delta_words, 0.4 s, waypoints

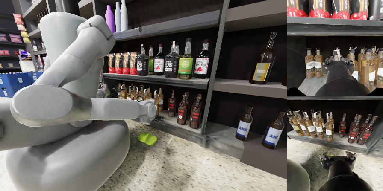R 89 390 688, 27 59 76, 95 -3 -32, 97. L -237 286 1210, 63 2 77, 77 0 -63, 28. Camera 517, 0 29 96, 100 0 0

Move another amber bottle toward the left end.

L right 1 up 15 away 4 tipaway 1 tipright 1 close 28
